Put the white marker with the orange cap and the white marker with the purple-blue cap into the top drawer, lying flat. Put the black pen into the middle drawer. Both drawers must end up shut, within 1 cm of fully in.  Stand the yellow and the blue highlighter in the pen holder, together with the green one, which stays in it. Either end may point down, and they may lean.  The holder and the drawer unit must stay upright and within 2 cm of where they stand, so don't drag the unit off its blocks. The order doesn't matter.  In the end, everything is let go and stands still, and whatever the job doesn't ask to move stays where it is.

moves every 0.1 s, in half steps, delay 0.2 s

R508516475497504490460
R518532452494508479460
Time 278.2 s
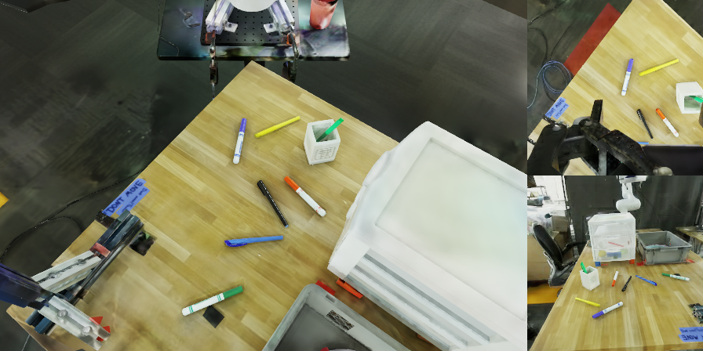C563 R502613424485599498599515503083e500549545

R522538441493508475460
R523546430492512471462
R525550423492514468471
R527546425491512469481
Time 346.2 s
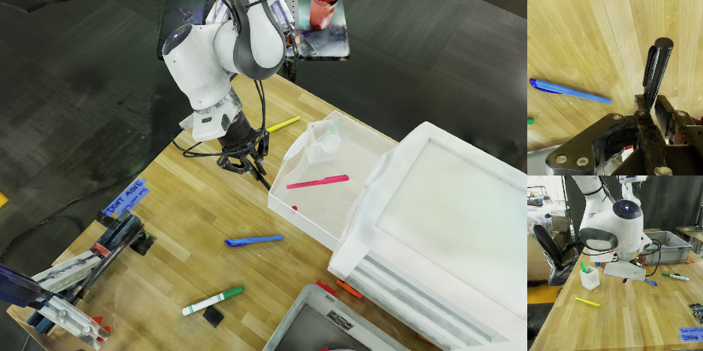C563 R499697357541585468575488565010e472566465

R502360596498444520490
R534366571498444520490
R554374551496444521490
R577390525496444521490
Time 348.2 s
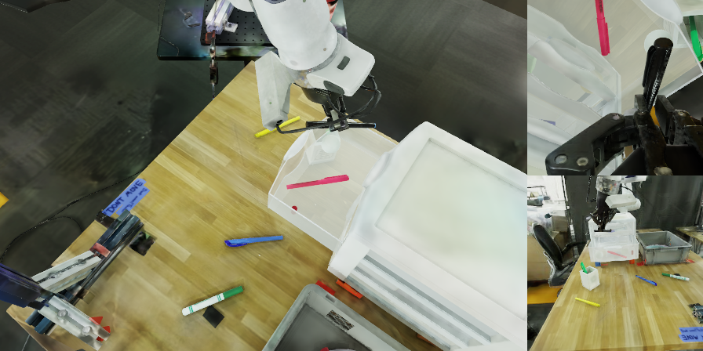C563 R544657358537593503490500599010e486560466

R533562458500482503490
R518576468501488502490
R502586478500494503490
R497586477
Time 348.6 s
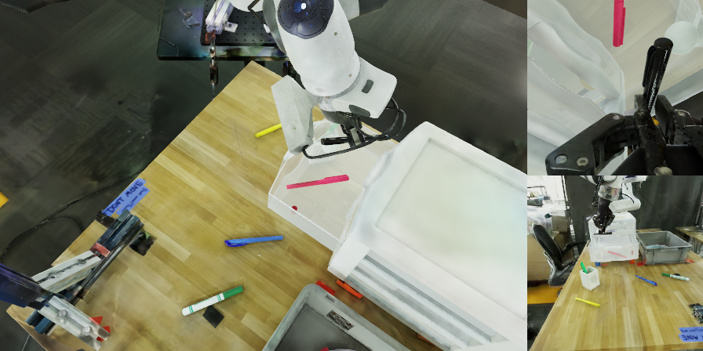C563 R550665354536593508481499598010e486567458

R498564476494496502490
R501556476493496501490
R502546478491496502490
R501542479491496502490
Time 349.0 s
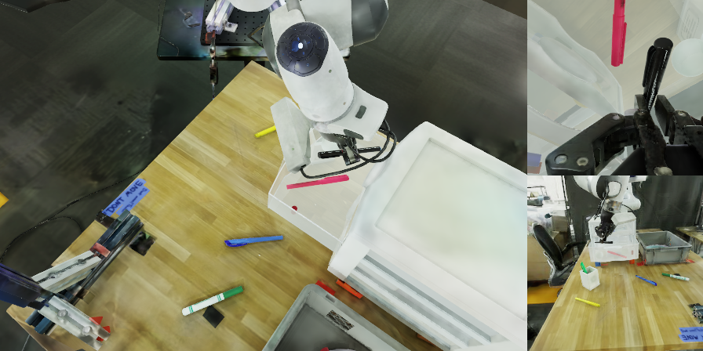C563 R549676354536592511481496598010e485572453

R502540480493496503490
R501536482493496503490
R501532482491496505490
R501528482491498505490
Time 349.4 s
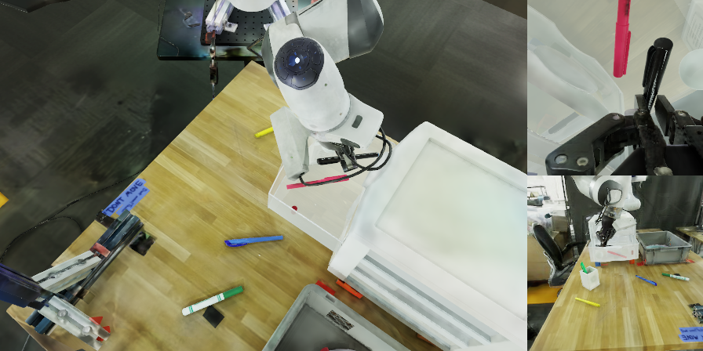C563 R549681354537592511480496598010e485574452

R501528482491498505490
R500528484493498503490
R500528484493496503490
R499522486493496503490
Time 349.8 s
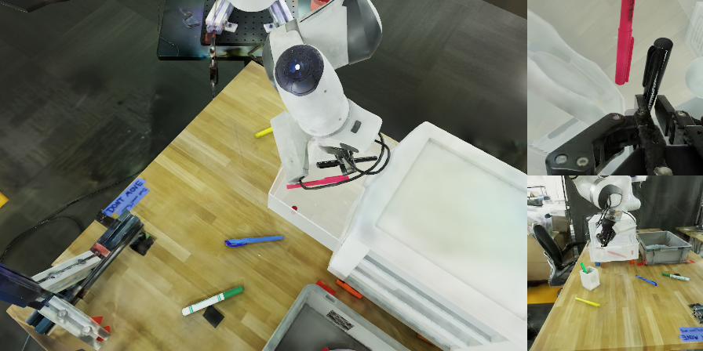C563 R549683354537592510480497598010e485576451

R500518484493496503490
R499514483491498505490
R499510483491498505490
R499510483491496505514
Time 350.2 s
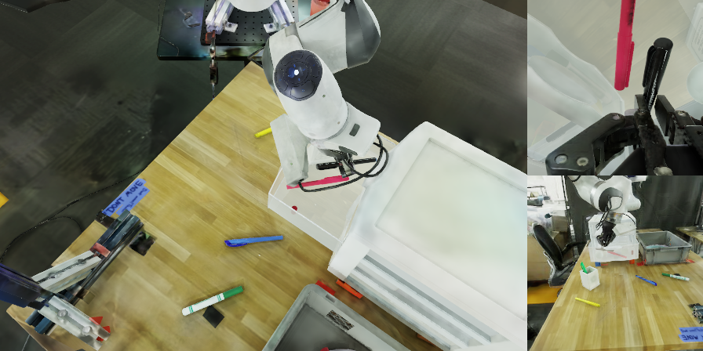C563 R549685354537592511480497598010e485576450

R499510486493496503514
R500508490494498505514
R499506493497498503505
R499502496
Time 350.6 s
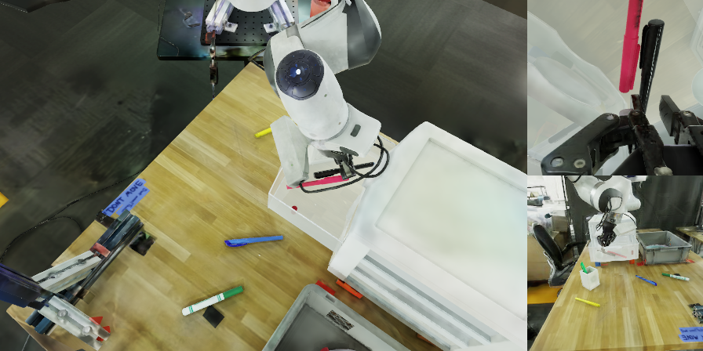C563 R549686352535593508479499598024e486577450

hold
R497498497
hold
hold
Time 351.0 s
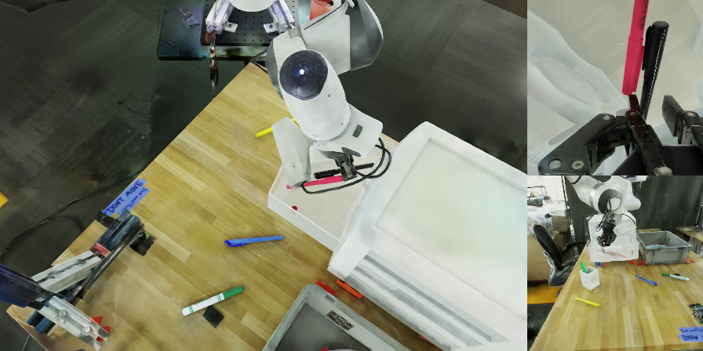C563 R549686352535593508479500598023e486577450

hold
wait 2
R501466502
R501432502
R501400504
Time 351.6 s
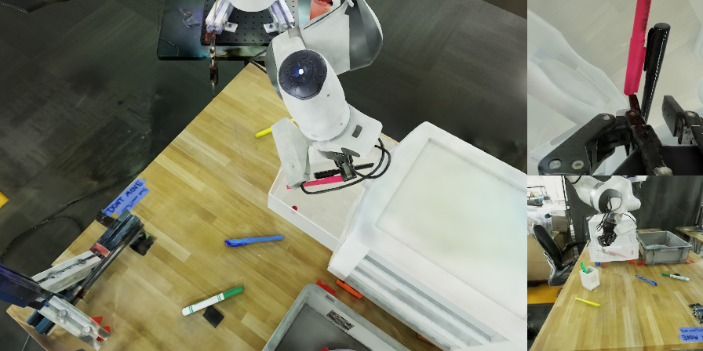C563 R549685351535593507479500598023e486576450

R500376513
R478374518500506497500
R457384519498512494500
R426420523497516493476
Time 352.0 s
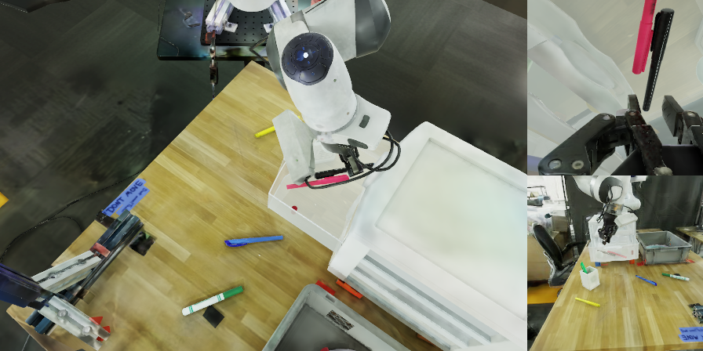C563 R549670348536593505479503598023e486572454

R407456531497516493476
R398482536495514491479
R424496533495512494489
R429504529492514493500
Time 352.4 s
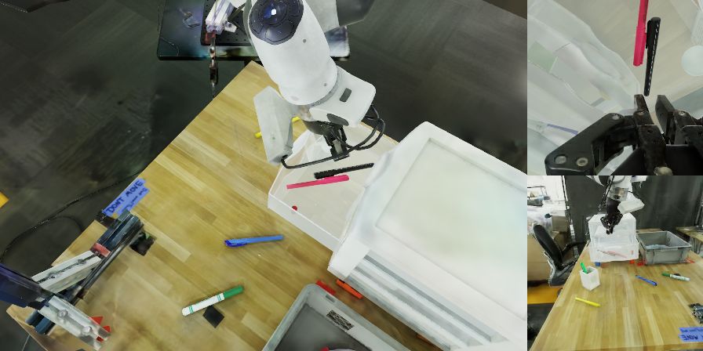C563 R537662348539592500486506599002e483566460

R429508526492514493500
R420510525489516493500
R433506525491514495500
R432516524489516493500
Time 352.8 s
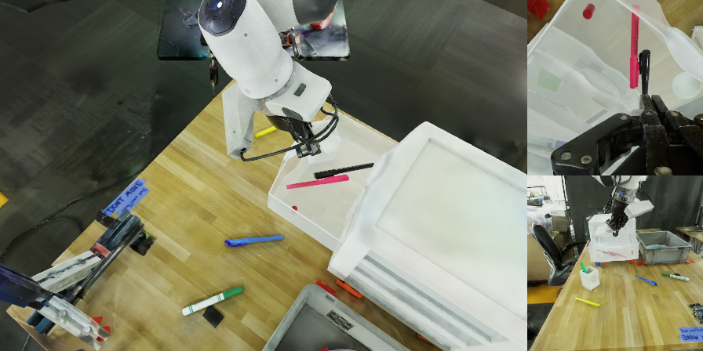C563 R526663348542590494492511599000e479564464

R434526523488518494500
R428536522487520493500
R442530524491516495500
R449542520489518493500
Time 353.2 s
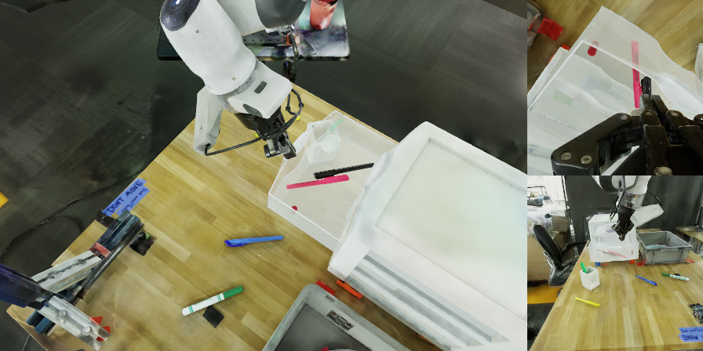C563 R513668348545588484502517598000e475562467

R456552512487520493500
R458566508485522491500
R472558510489518493500
R493564495489518493500
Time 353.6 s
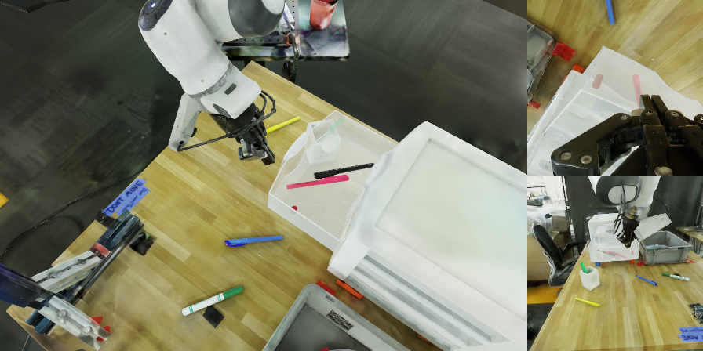C563 R505674348545586475510523597000e471563468

R515564477488518492500
R537546470491514492500
R549530468495508494500
R554512465496506495500
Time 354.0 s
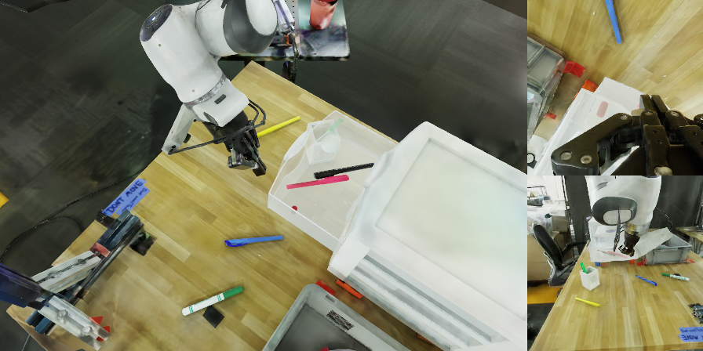C563 R504684345544583467518527594000e468567465

R551498459497504497500
R557494449500506497500
R566496442502506499500
R555498451502506499500
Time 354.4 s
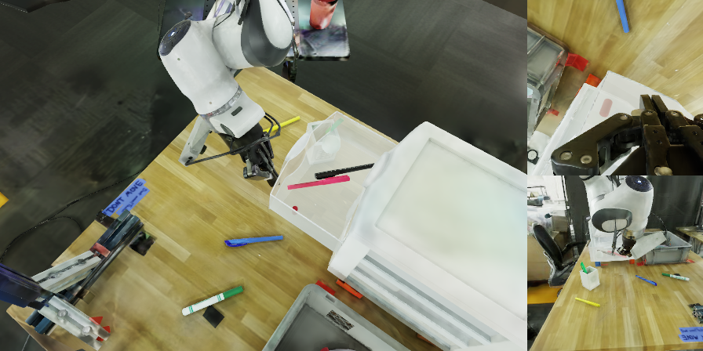C563 R512685341545582466518529594000e470571460

R563500447502506499500
R566502445502506496500
R555504451503506497500
R561504446503506497500
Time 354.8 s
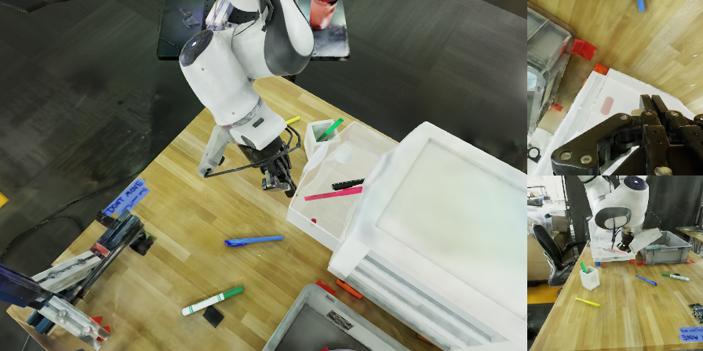C563 R521685334545582465518529594000e475574455

R565504443503506497500
R558504448
R556504452
R549504456
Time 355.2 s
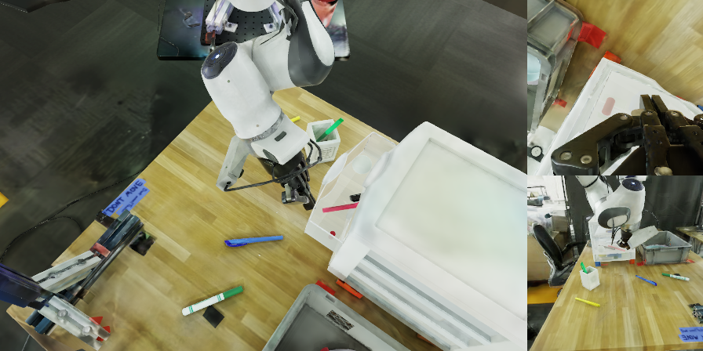C563 R530685327545582464519530593000e480578451

R541504462505504496500
R536504468505502496500
R527504476506502498500
R521504481506504498500
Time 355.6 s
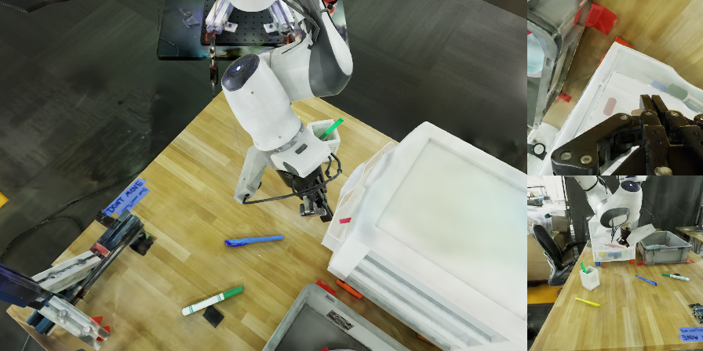C563 R537685321545582464519531593000e484581447

R517502483506504498500
R517502486506504498500
R518502488506502498500
R518502488506502498500
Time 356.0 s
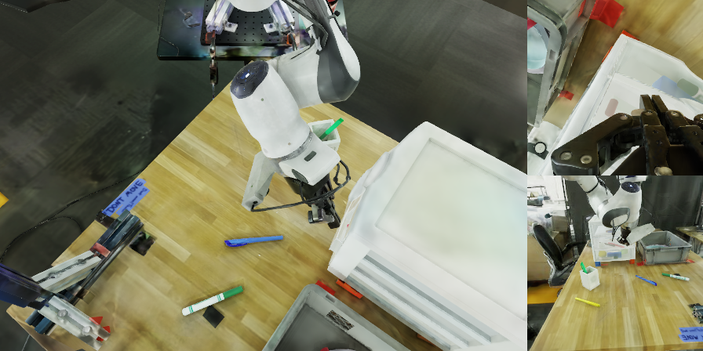C563 R540685318545582463519531593000e486584445

R517502489506504498500
R512502493506504498500
R509504498506504498500
R506504501506504498500
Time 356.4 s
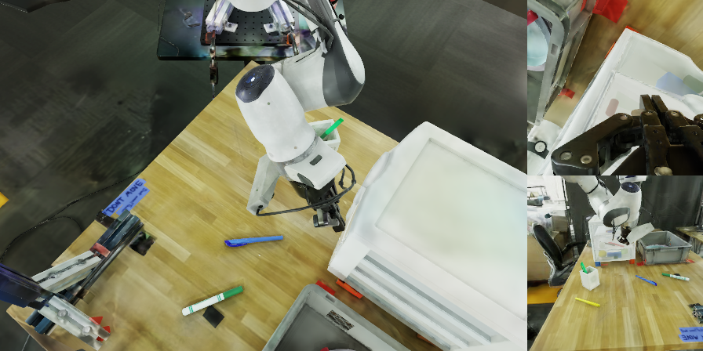C563 R542685316545581463519531593000e487585444

R506502501506504498500
R506502501506502498500
R506502501506502498500
R506502501506502498500
R506502501
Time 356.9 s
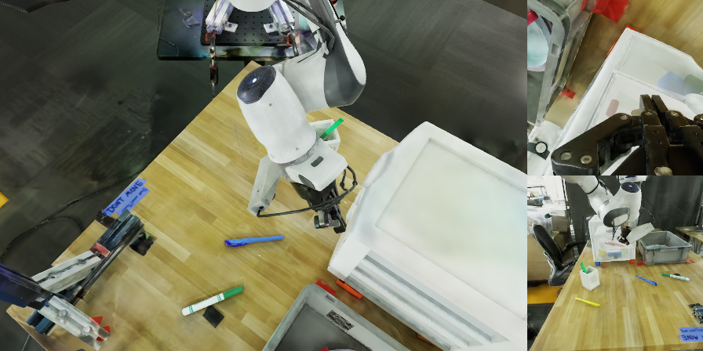C563 R542685316545582464520530593000e487586444

R506502501
R506502501
R506502501
R506500501
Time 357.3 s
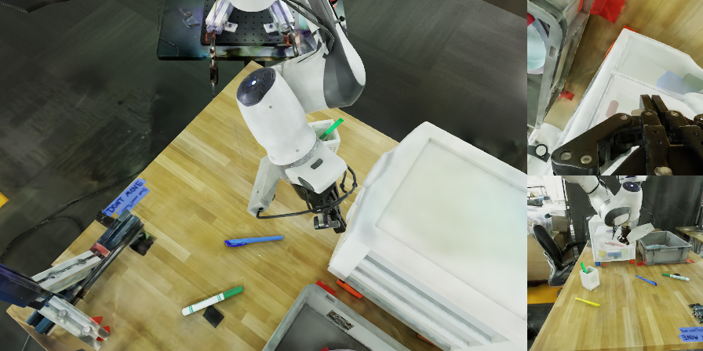C563 R542685316545582465521528594000e487586444

R504500502
R504500502
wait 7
R480486516
R459472533
R444478558504492499500
R430486582507484499500
R421494597508478501500
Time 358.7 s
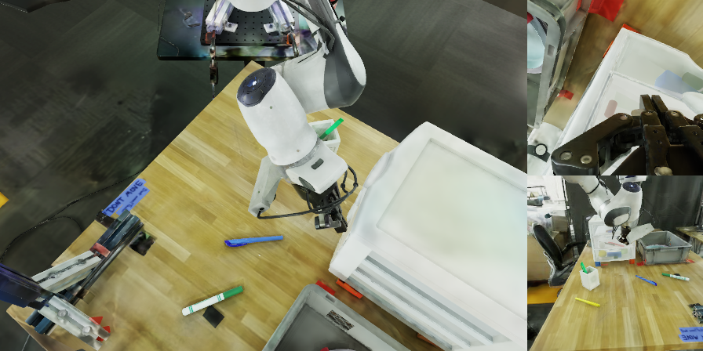C563 R541684318547582467520527594000e485585445

R420506605508476501540
R427514610508476501540
R434520612508476501537
R450514591506480501528
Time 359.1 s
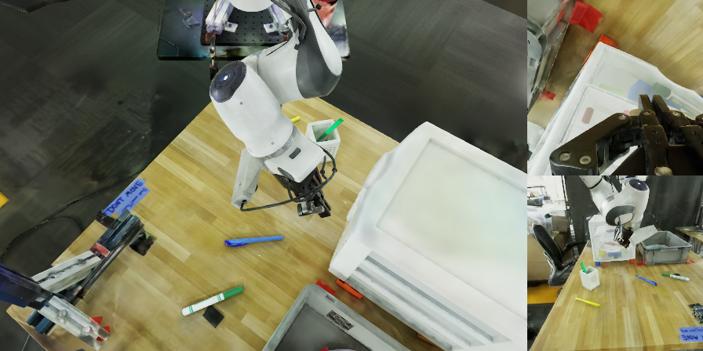C563 R533686328550583475511523597012e478582448

R452512590506482501519
R450514594506480501511
R445516601507478499500
R449510587504484499500
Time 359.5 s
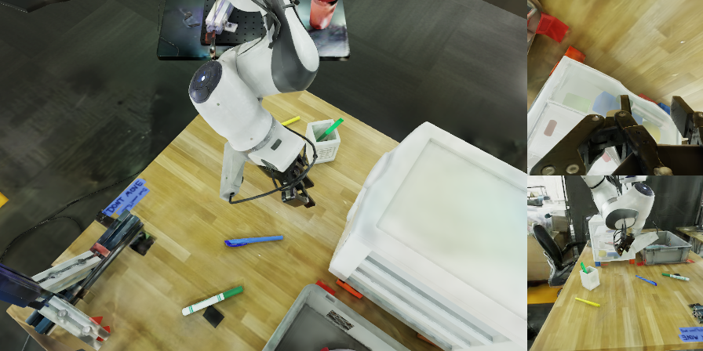C563 R528691339552584484501518598040e473579451

R446510587504484499500
R446512592504482499500
R445516601506480501500
R452510584503484500500
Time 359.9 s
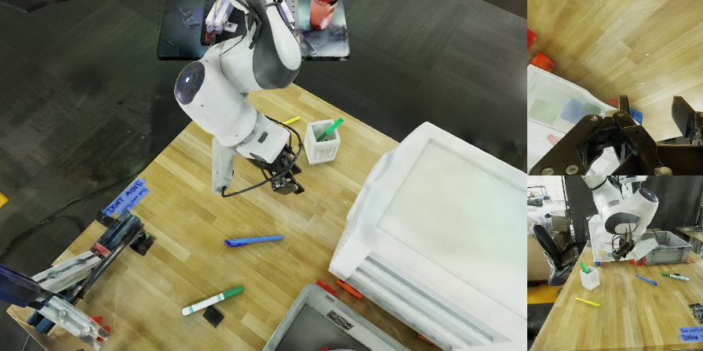C563 R522695350554584493492514599040e468578455

R449512587503484500500
R447514591504482502500
R444516599506480501500
R450510584504482502500
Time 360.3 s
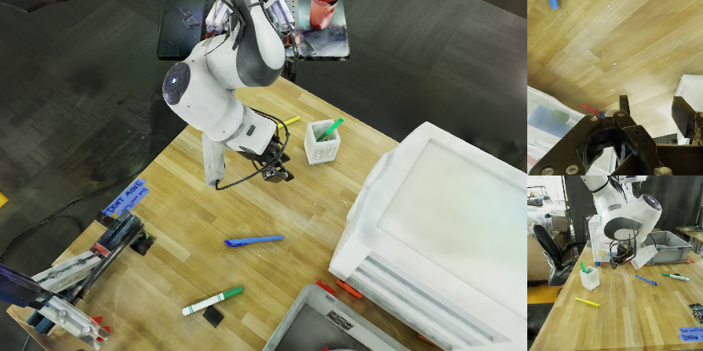C563 R517699359556583499486511598040e465577457

R446512587504482502500
R445516591504480502500
R439520600505478503500
R445516585503482503500
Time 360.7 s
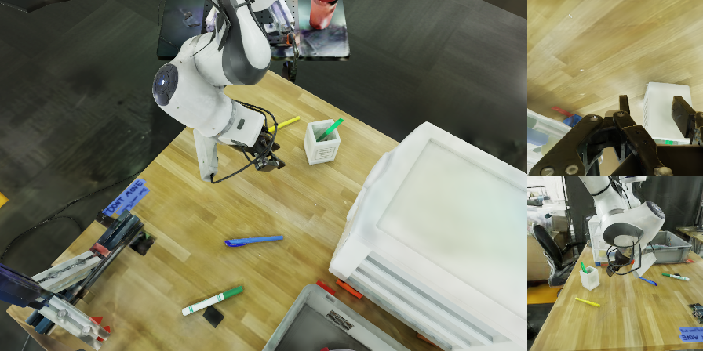C563 R513703369557582507478507597040e462577459

R444516586503482503500
R444516586504480502500
R445516588505478503500
R447514581504480502500
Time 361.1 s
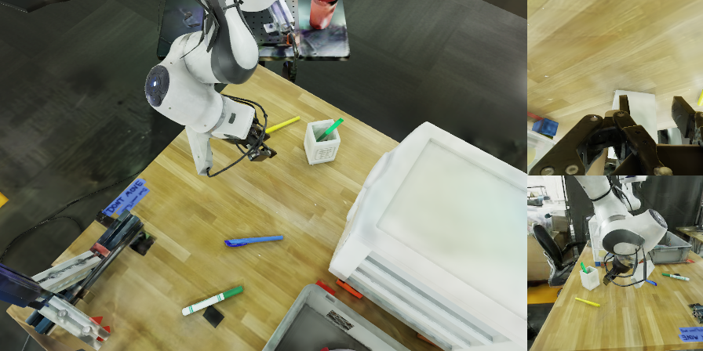C563 R507707380556581515468504595040e459577461

R456506563501486502500
R463504556500488503500
R467504552500488503500
R470504549500488503500
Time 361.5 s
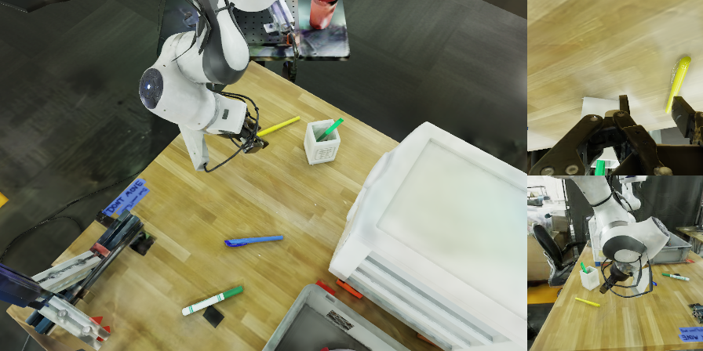C563 R503710387555581521463501593040e458577462

R471502547501488502500
R471500544501490502500
R471500541500490500500
R472500538498490501500
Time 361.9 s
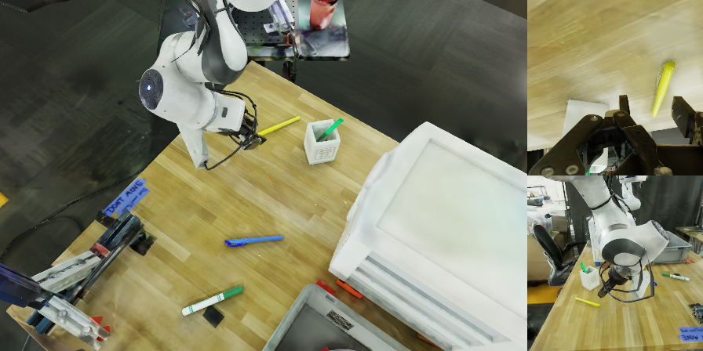C563 R502712391554581524459500591040e457577462

R473502537498490501500
R476500534498492501500
R480498529
R480496526
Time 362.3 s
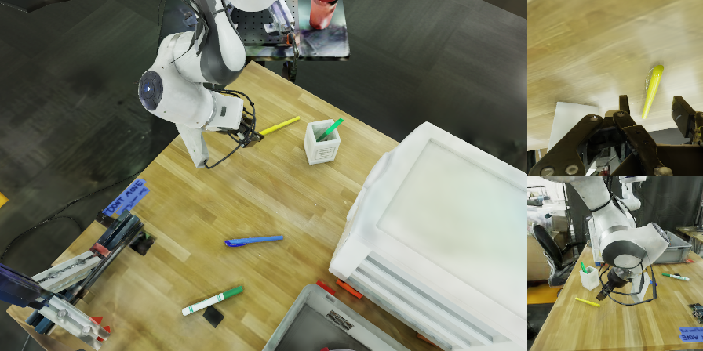C563 R501713393553581526457499590040e457577462

R480494523
R481494521
R481494521
R481494521
R482492519
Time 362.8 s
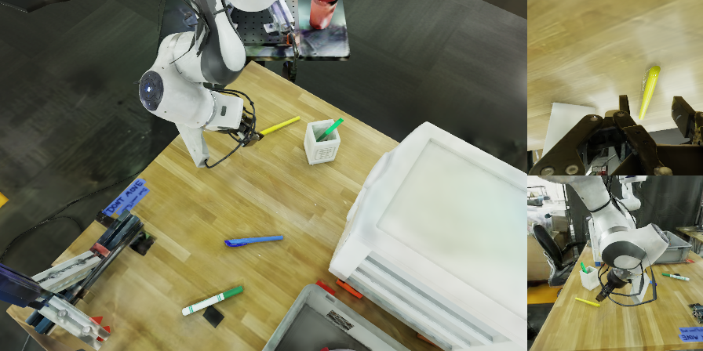C563 R500713394553581527456499590040e457577462

R487492516
R492492509
R498494504
R503496500
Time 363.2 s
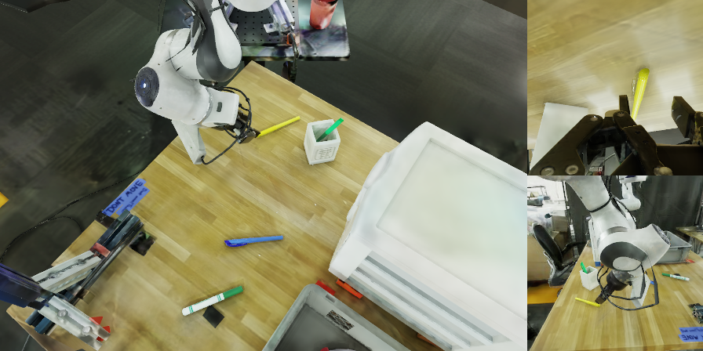C563 R498713396552581527455500589040e457575464

R506500498
R505500496
R506502495
R506502495
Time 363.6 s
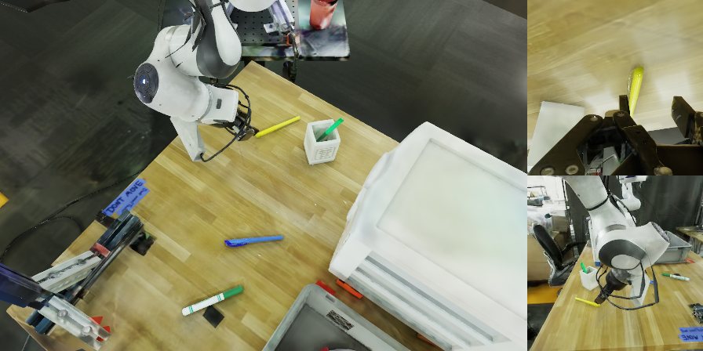C563 R498712397552581527454499589040e457574464

R506502495
R506502495
R503502495
R503502495
R503502495
R502502496
R521524504
R538546513
R537544514
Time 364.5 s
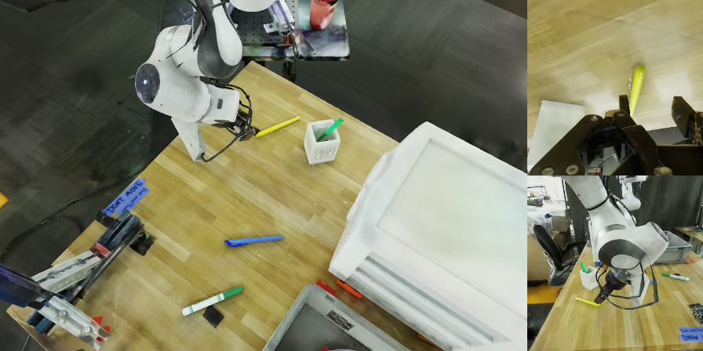C563 R499713397552581527454499589040e457575463

R539554517
R537558517
R527554514
R520550512
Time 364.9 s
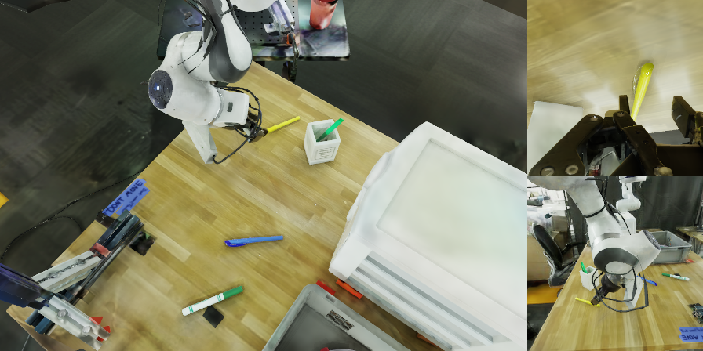C563 R506719400553580528453500588040e457578461

R511536507
R501524502498504504500
R494514499498504504500
R492510499499504506500
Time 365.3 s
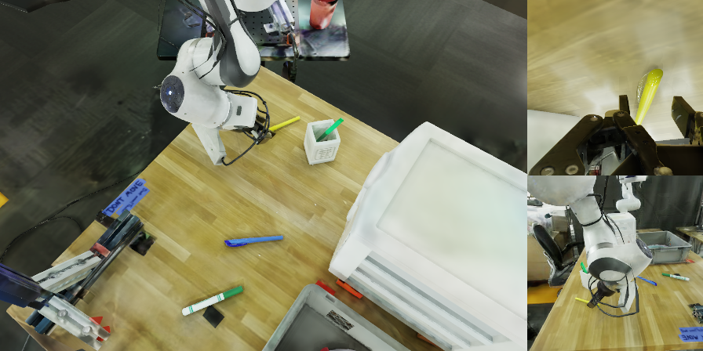C563 R509723401554579528454500589040e457580459

R492510499499504506500
R492510499499504506500
R494508499
R497506503
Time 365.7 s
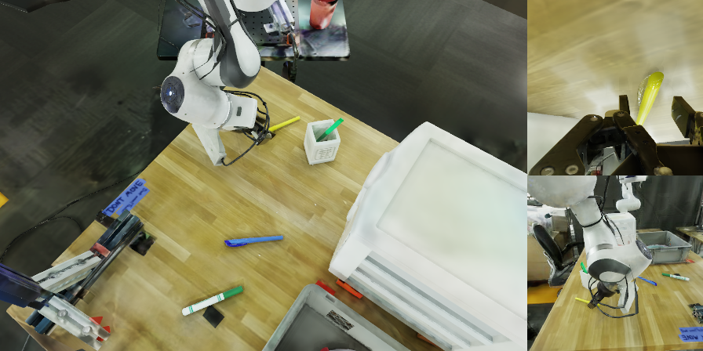C563 R508724401554580527455500589040e457581459

R498504501500500503460
R500504503500498503460
R498502501498498501463
R498500501500498500472
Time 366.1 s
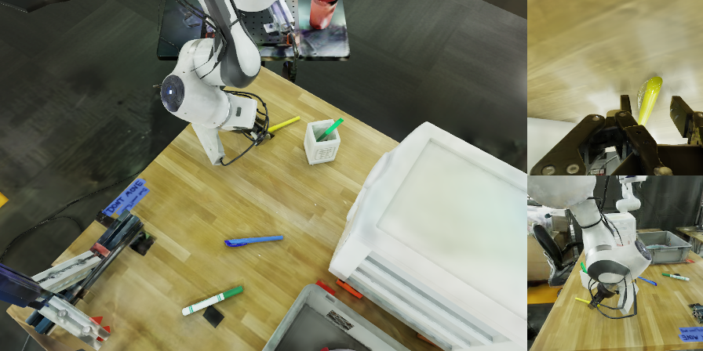C563 R508724401553581526456500590028e457581459

R497498500500500500481
R497498500500500500484
R488470494498500507484
R478440489496502514484
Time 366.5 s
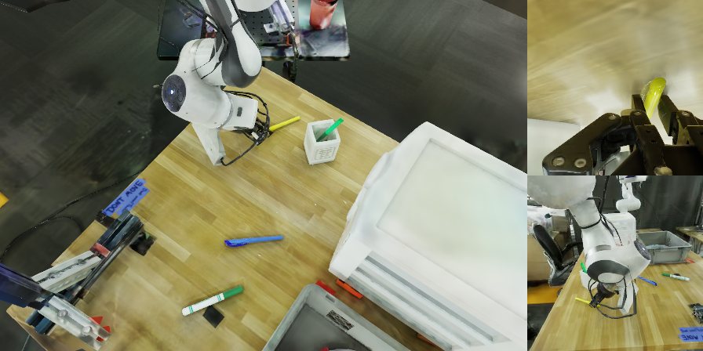C563 R507724400552581526456500590016e458578460

R480398485491504528490
R489366486486506540490
R508348491483506549490
R520344499483506555490
R532350502484506559490
